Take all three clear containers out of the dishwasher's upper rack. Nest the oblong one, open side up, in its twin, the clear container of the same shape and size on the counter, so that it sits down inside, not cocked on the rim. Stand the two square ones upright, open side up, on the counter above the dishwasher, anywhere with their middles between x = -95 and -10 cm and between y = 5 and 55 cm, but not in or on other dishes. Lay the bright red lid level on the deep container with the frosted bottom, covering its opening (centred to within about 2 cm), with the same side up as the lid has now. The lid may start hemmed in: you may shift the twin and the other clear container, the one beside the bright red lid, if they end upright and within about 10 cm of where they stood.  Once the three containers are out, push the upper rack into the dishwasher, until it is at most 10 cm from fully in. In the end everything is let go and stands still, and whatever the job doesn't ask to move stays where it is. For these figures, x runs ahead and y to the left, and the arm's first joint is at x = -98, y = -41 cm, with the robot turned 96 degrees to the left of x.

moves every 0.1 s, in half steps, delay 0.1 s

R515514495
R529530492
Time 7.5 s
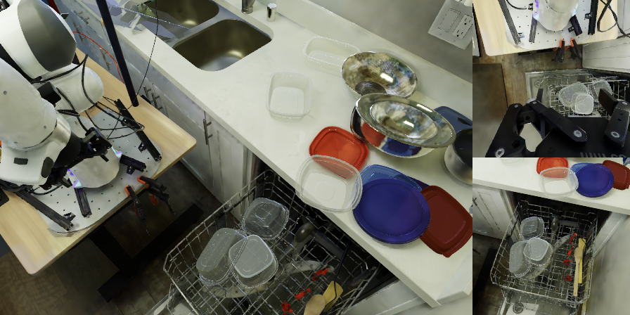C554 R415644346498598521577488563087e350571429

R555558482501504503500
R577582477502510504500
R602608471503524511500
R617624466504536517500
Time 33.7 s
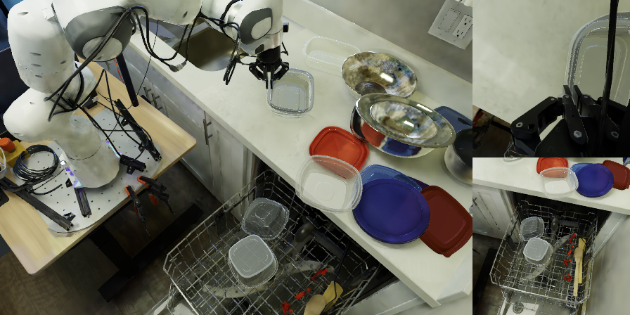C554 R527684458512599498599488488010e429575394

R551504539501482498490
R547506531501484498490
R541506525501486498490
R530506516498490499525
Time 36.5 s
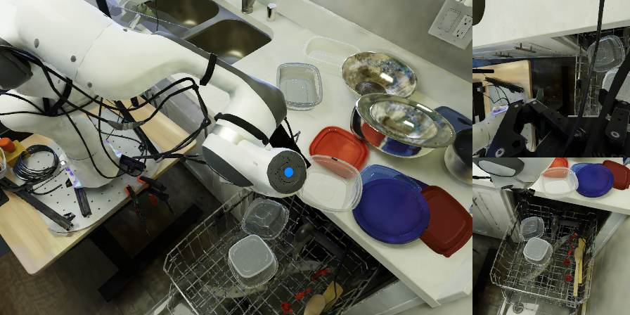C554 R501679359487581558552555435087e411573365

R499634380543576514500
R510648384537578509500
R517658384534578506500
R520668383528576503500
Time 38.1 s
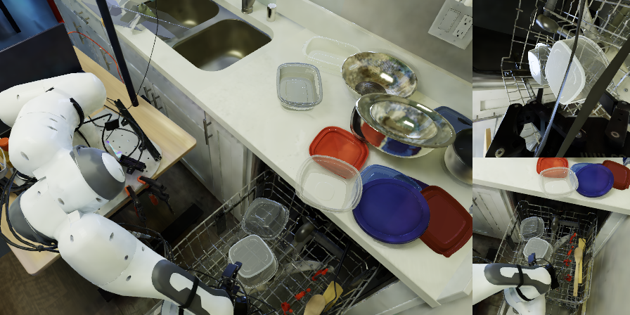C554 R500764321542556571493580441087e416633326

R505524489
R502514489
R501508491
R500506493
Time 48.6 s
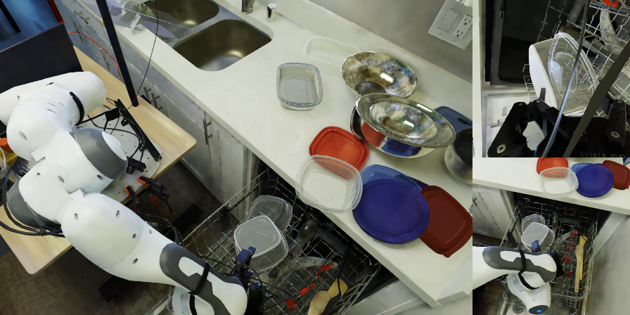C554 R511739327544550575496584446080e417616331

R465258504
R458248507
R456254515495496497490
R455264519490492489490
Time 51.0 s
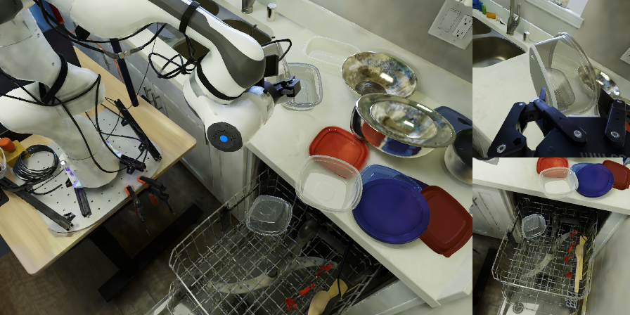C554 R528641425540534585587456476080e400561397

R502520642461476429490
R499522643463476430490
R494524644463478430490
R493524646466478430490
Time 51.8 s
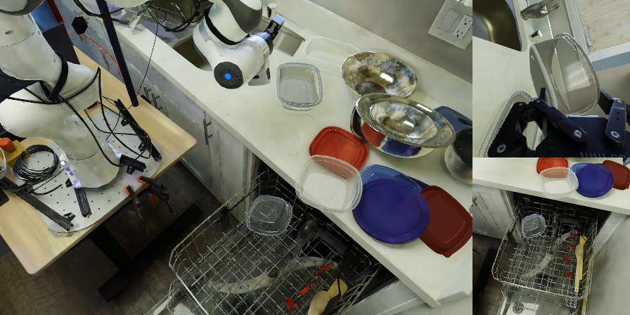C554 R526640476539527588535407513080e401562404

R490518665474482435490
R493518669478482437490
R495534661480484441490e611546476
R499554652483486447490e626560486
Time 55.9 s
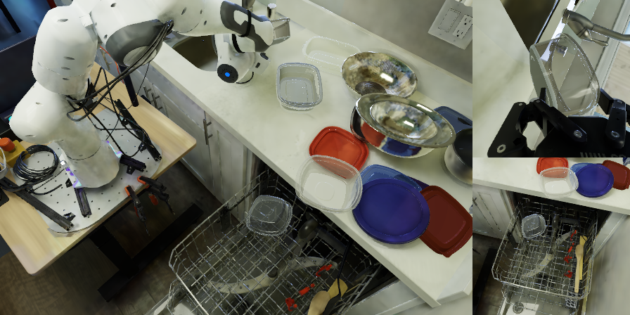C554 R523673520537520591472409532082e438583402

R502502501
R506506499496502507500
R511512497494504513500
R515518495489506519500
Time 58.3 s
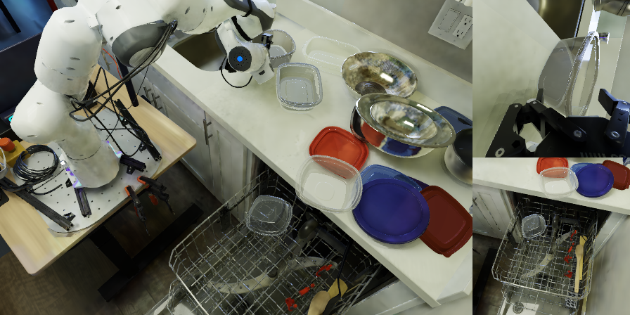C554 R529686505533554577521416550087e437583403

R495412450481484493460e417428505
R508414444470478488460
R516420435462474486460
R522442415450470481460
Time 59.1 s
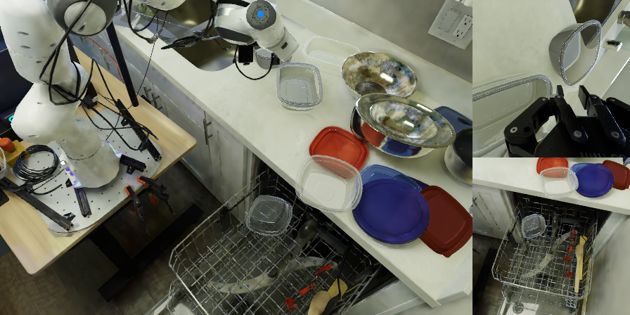C554 R535667482525576560494440579026e420569404

R526510385428454477500
R530508389426454476500
R533506393425454477500
R534506394423456476500
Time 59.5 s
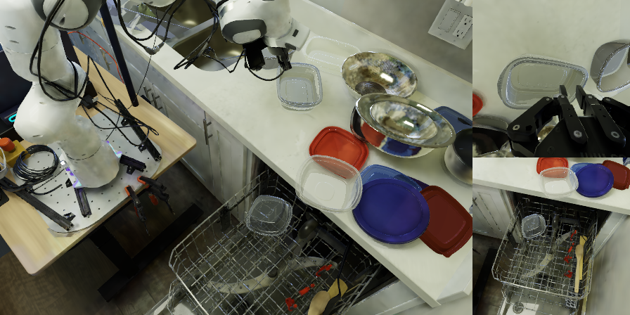C554 R538667459526593528468481593021e416567404

R536504395423456476500
R539506395422456478500
R537506394420458477500
R539508390422460478500
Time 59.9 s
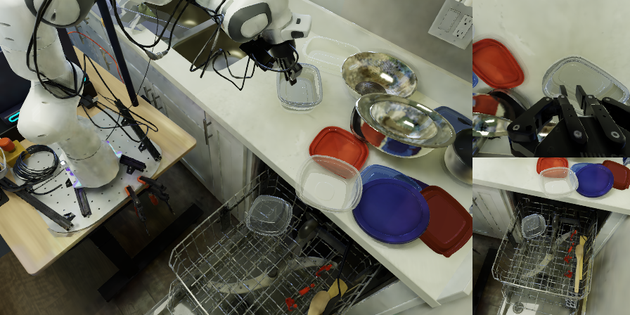C554 R542666442533594499453518586021e415567405

R539512390425460477500
R540528396431464479500
R545540403436466482500
R552560426450470486500
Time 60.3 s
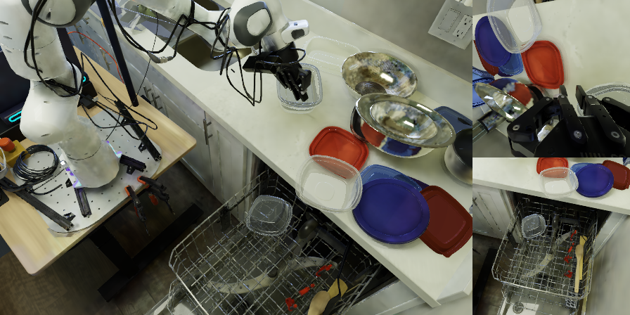C554 R548666418548581466446558561021e415567404

R560580448460472489500
R556598481475476494500
R550608503485480498500
R542598523493482500500
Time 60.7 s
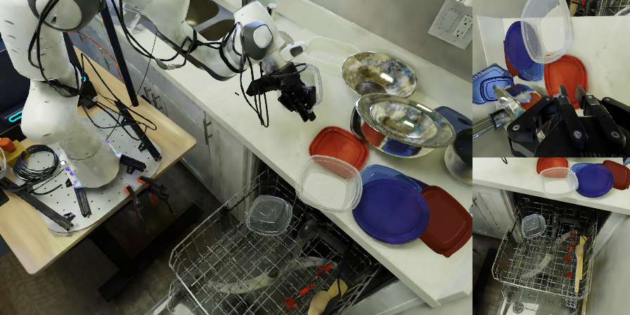C554 R552672406554571456447570547021e419569404

R537584535496484502500
R533560539499484502500
R530544539499486502500
R528534538499486502500
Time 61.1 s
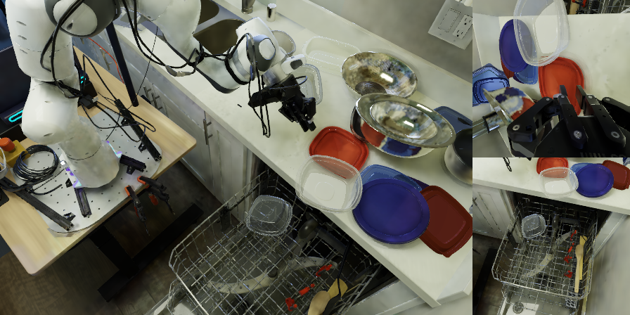C554 R553680405555570455446571545021e424572405

R526532537499486502500
R523532535499486502500
R522534532499486502500
R520534529501488503500
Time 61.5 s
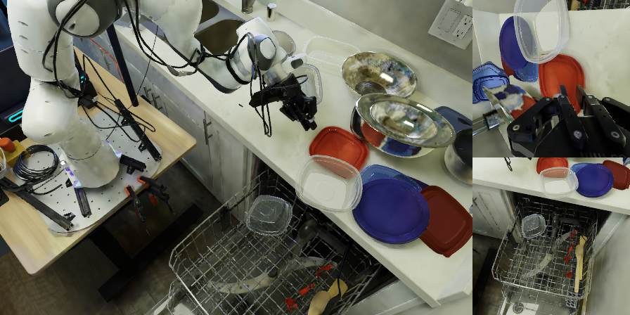C554 R555681408556570456445571544021e426573405

R515526521501492503500
R510516511
R504504505
R501496503
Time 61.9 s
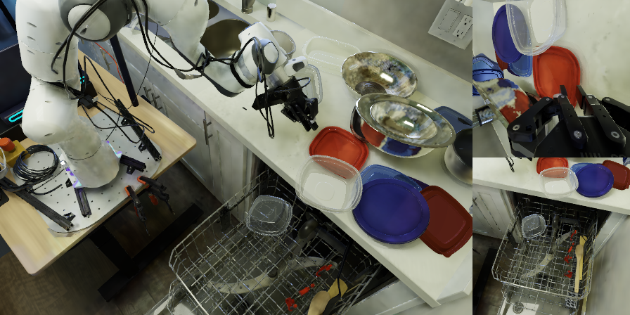C554 R557685410557571458443571542021e428575406

R497492501
R496492500
R494494499
R492496498
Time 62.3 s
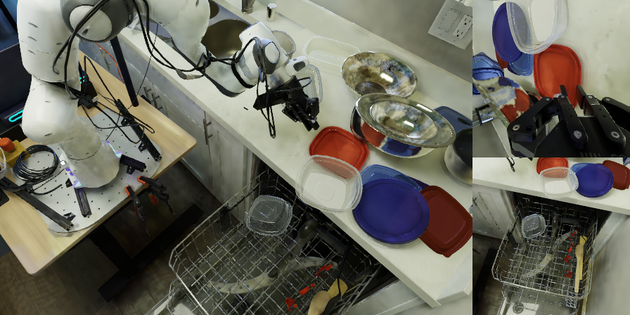C554 R558685410557571458443571542021e429575406

R492496498
R492496498
R492496498
R493498496
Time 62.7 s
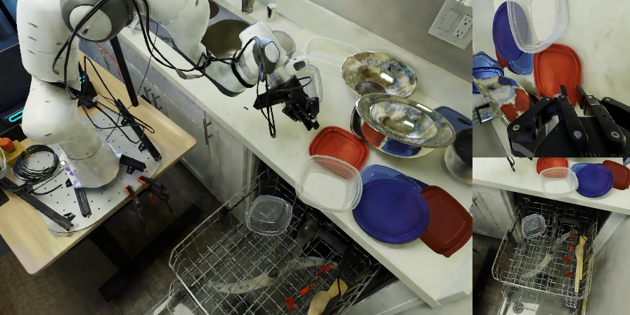C554 R558684411557570458443571542021e429575406

R491500495
R490502496
R492502498
R496502500
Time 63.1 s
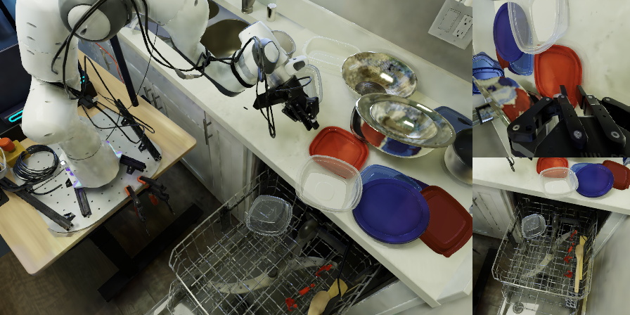C554 R557684410557571458443571542021e428575405

hold
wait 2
R503516499
R507530500500498500500
R513546498
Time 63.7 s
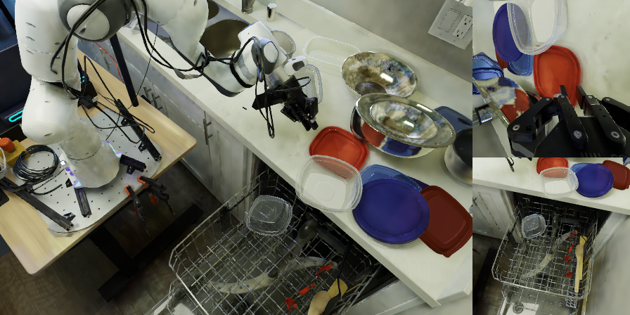C554 R556685410557571458443571542021e429575405

R520560498501496498500
R523560500
R525556501
R527544502
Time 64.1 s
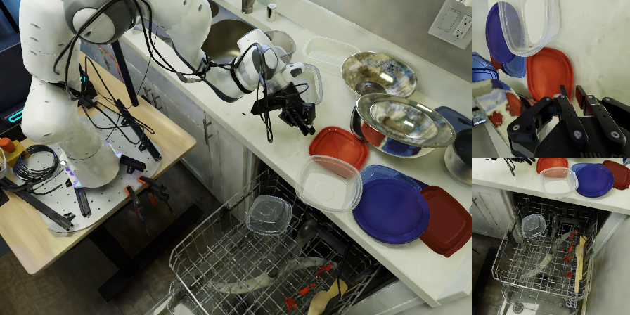C554 R555692409556572458441570541021e431577405

R529536502
R532528501
R536524499
R541518495
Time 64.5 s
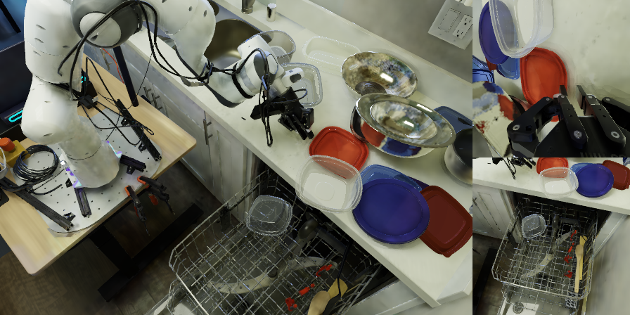C554 R556695409556572459441570541021e433578405

R545514492
R547512489
R547512489
R542512493
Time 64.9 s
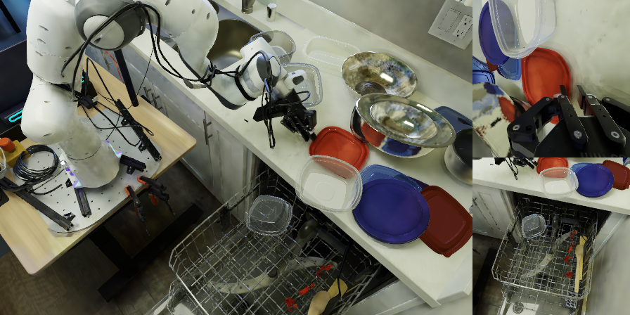C554 R558695407556572458442570542021e434580405

R534514498
R529514502
R527512502
R527512502
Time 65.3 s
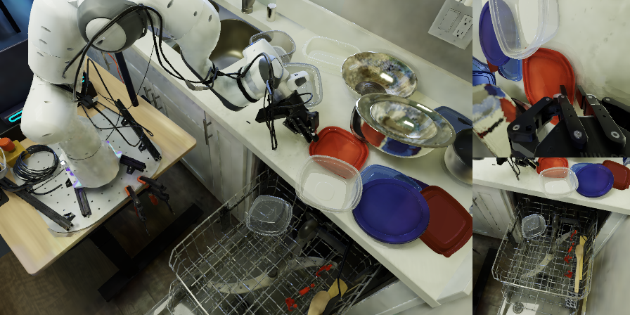C554 R559696407556572459442570542021e435581405

R527510502
R525510501
R518508502
R510506504
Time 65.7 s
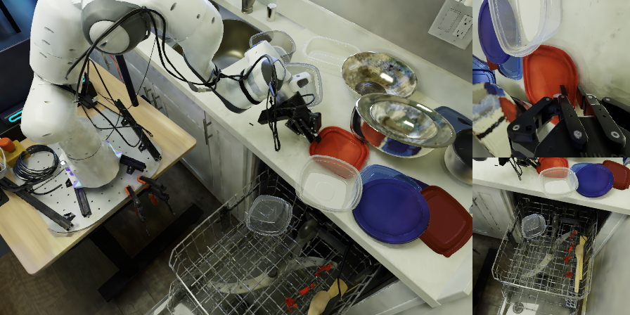C554 R562697407557571459442570541021e437582405

R502500504
R498496503
R497496501
R497496498
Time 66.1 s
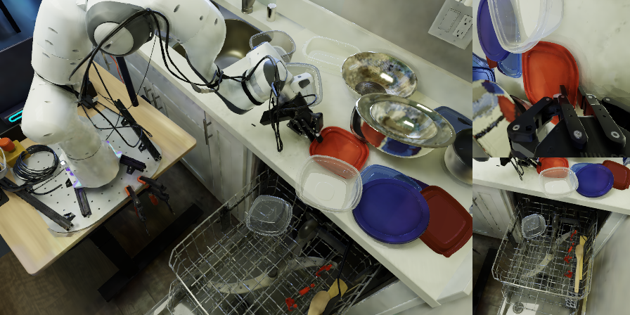C554 R563697408558571460442571540021e438583405

R495496497
R495498497
R496498500
R496498500
R496498500
R496498500
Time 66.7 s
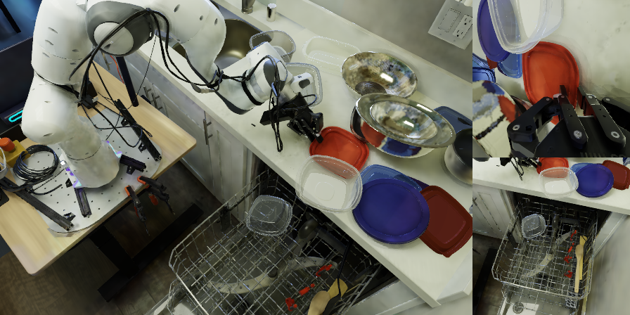C554 R563697407558571459442571541021e438583405

R496498500500500500478
R496500500499498502478
R496500500499498502481
R496502500499500502489
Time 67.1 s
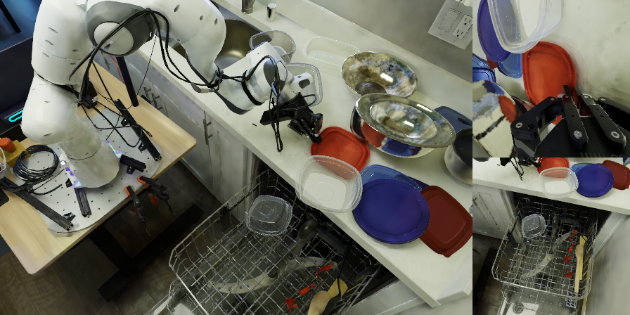C554 R563697407558571459442571541010e438583405

R492494502499500502490
R487486506499500502490
R479476515
R471470524
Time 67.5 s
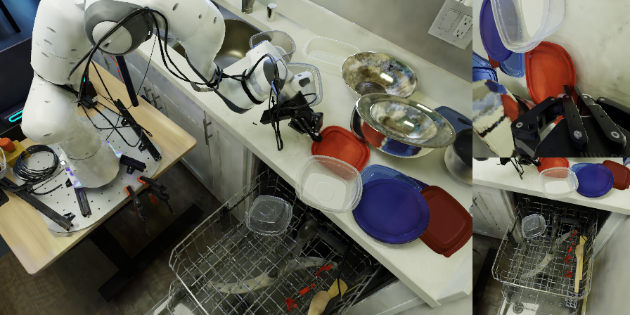C554 R563695408559570460443571541008e436582406

R460464534
R452460541
R449454541498502503492
R446448538497502501493
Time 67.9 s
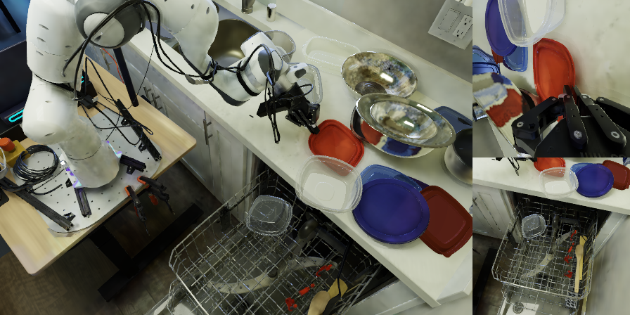C554 R560689413560569461443572540006e432578407

R447432533493504496493
R448420531489506491494
R448408531487506487494
R450402532486504484495
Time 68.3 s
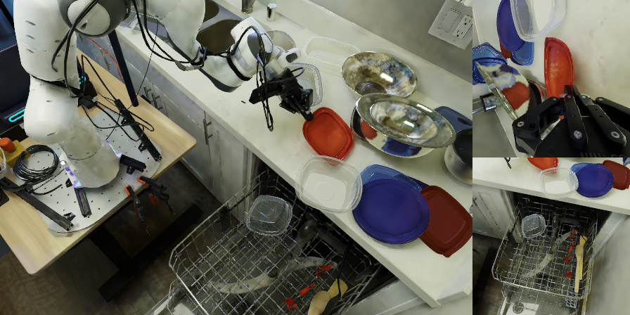C554 R555679420563565458446576537005e424573408

R454408526486504484495
R458416519486504484495
R468436511489502487495
R474454508492502490495
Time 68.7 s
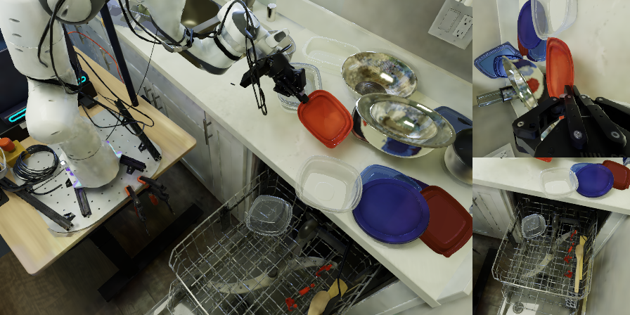C554 R550666425568557454453582533004e417568409

R481474500494502494495
R488486497
R491494495
R495496497
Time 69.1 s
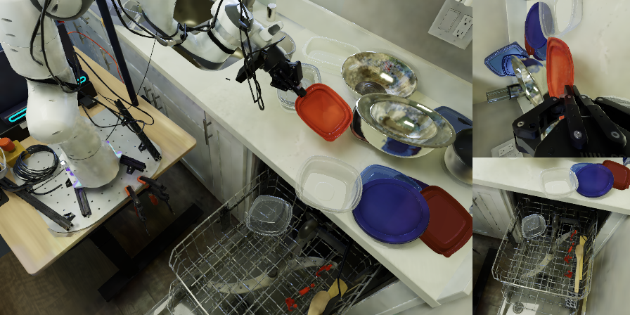C554 R548663425569555454455583532004e413566409

R495496497
R497496498
R496496500
R497496501
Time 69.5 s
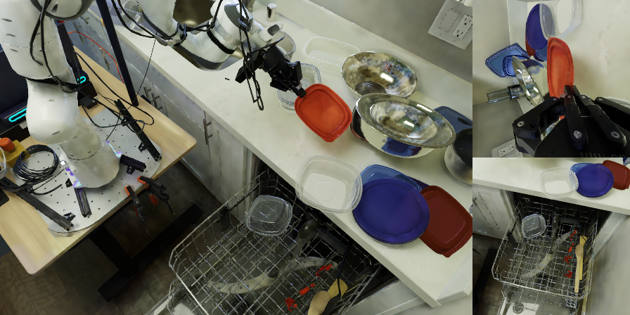C554 R547663425569554452455584531004e413566409

hold
hold
hold
hold
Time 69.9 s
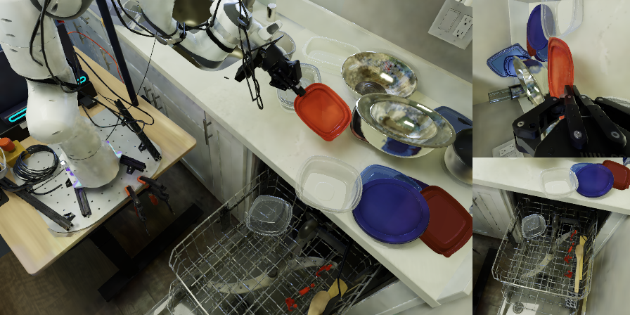C554 R547663425569554452456584531004e413566409

hold
hold
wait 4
R494500517500494500496
R488498535501490498496
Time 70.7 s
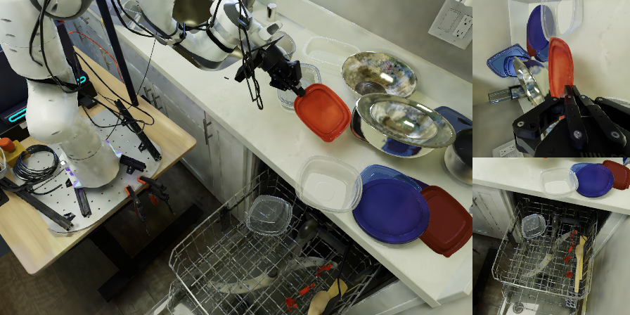C554 R547663425569554452456584531004e413566409

R476494570500478496496
R466490597501470491496
R454486624502462489496
R445482643501456487496
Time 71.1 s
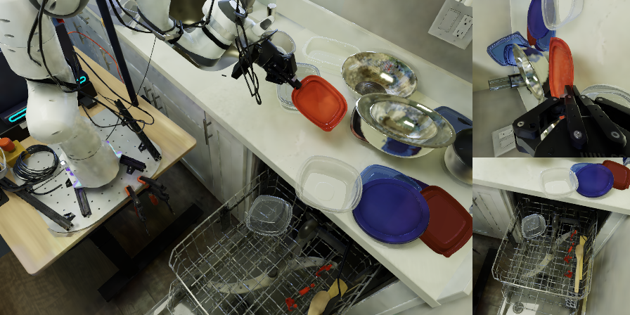C554 R545662435575552459455586525004e411565410

R440482651501454487495
R439484653501452487495
R439490653500452488495
R440498651502452489496
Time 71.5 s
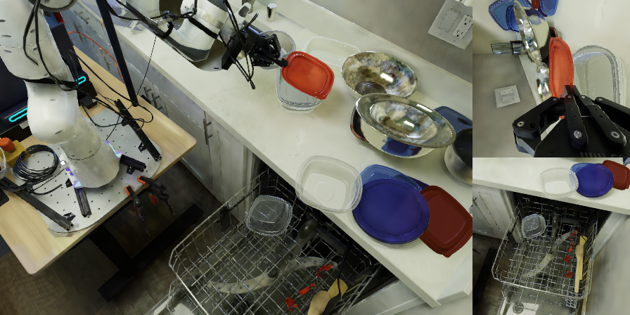C554 R535659461588545482457589512004e406564412

R443508650502452489496
R445516651502452489496
R446526652502454489496
R450538655502454489496
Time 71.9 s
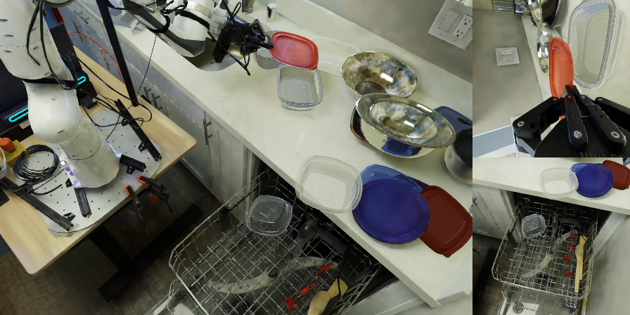C554 R526659484592538505462593501004e405564414

R455546646501458491496
R463546637502460492496
R477542615502468492496
R488536600504476493496
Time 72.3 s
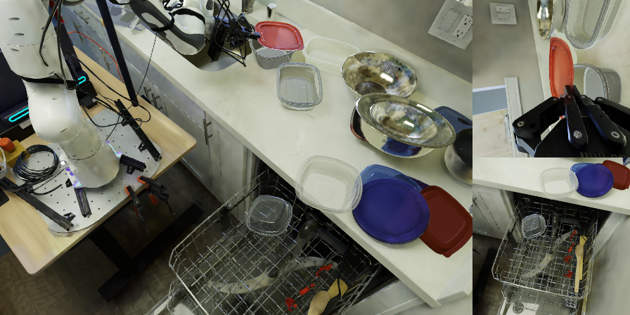C554 R517664502591534523467594493004e407565417

R502538569503486495496
R510542546504492498496
R514534530
R515522521
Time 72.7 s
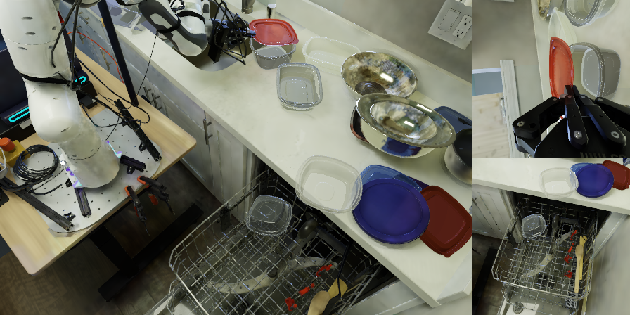C554 R515669510590531531470595490004e411568420

R515512518
R515506518
R514504516
R514504516
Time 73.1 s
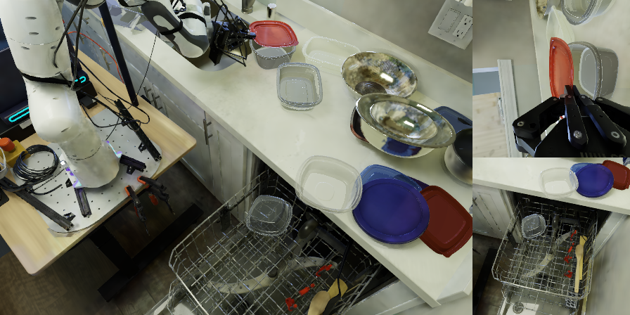C554 R515670510589531532470595490004e412569421

R511506513
R508508510
R506506506
R504504500
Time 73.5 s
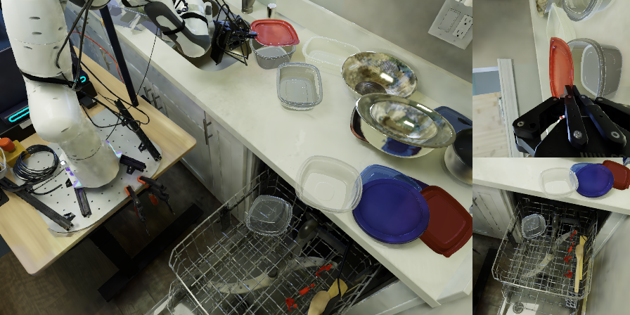C554 R516671513589531532470595492004e414570422

hold
R500496496
R498496496
R497496498
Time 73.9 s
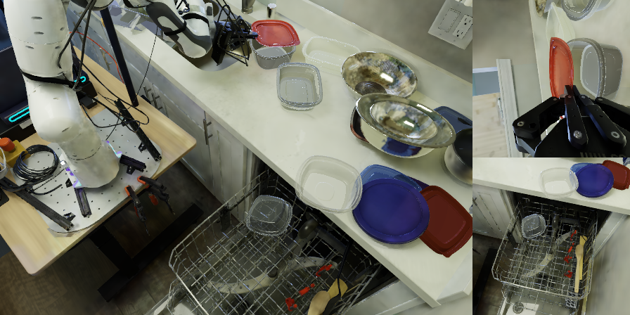C554 R517672513589531532470595492004e415570422

R497496498
R498496496
R498496496
R498496496
R498496496
R497496498
R497498498
R497500498
R497502498
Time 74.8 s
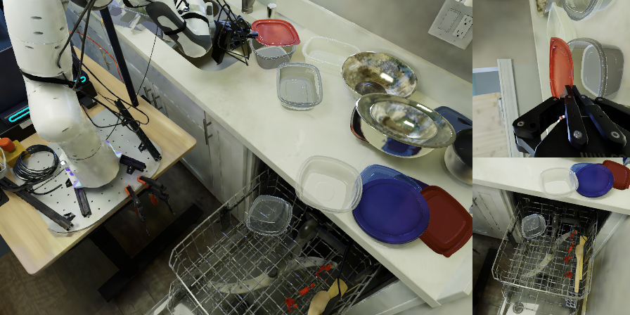C554 R517671513590531532470595492004e414570422

R495502497
R495502497
R494518494
R493532493501496498496
R494540494501494498496
R498544496502494497496
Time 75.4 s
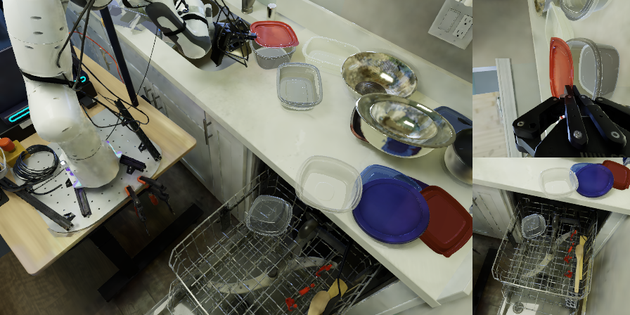C554 R516673512589531533470595491004e414570422

R504544498
R506542501
R508532502501502498520
R510522504501502498520
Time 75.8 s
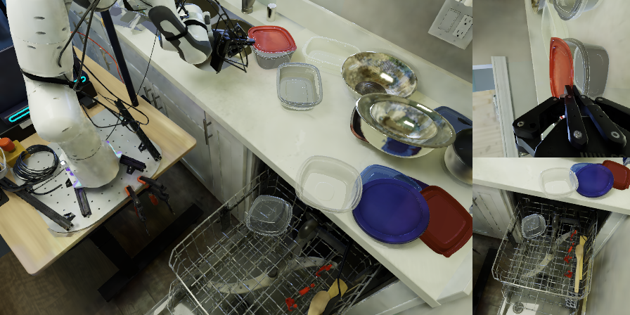C554 R514678511588530535471595491004e416571423

R512504507499502506519
R514490508495500516510
R515492509488500530500
R518492504482502541500
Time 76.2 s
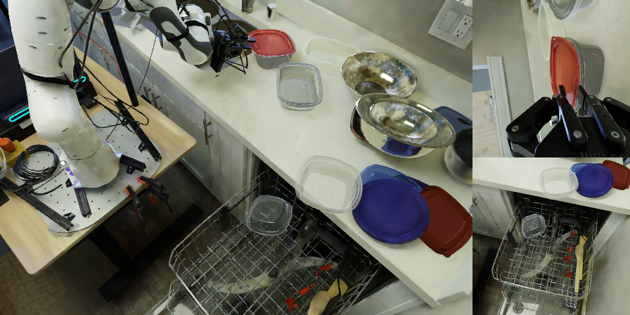C554 R514679511587535535467594490024e416571423

R518492504480502544500
R516496508483500543500
R515502509484498542500
R514508511486496538500
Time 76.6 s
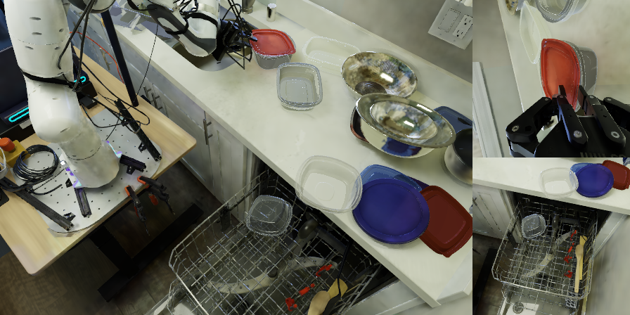C554 R515678511578556529447583483024e416570421

R514512511485496536500
R516514512485496536500
R502514508490496524500
R491512504495494516500
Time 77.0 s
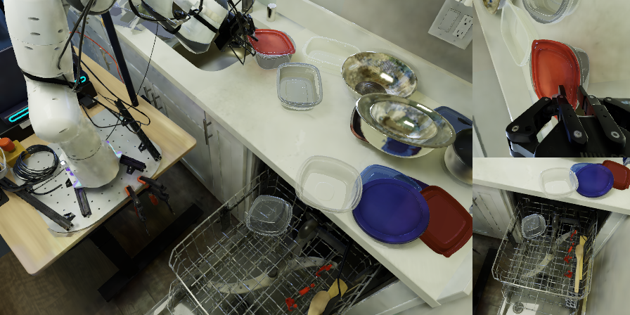C554 R515677510566571524433571478024e417570420

R479506499498496508500
R474498493499496506500
R474474489
R475452487
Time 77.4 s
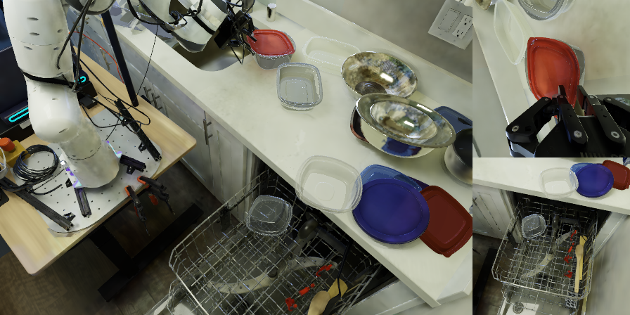C554 R513677511563573525431568476024e416570419

R478448486
R481454486
R485474486
R490492489
